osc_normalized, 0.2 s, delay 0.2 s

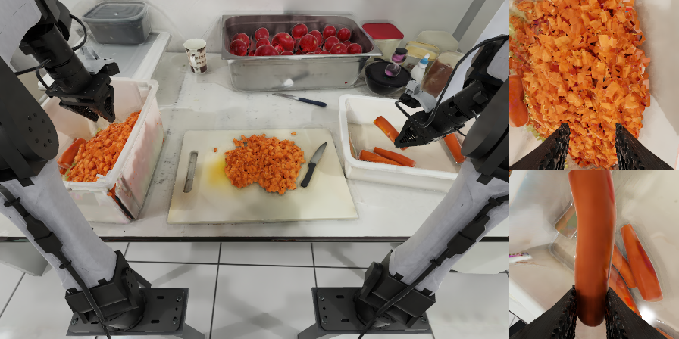R 343 -368 118, 20 33 -92, 45 -87 -21, 23. L 355 329 186, 9 -5 -99, -14 -99 3, 39. Camera -82 -2 562, 61 -1 -79, -1 -100 1

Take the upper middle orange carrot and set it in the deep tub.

[-0.016, 0.169, 0.041, 0.091, 0.016, -0.106, 1.00, -0.006, -0.172, 0.020, -0.103, 0.002, -0.034, 0.14]
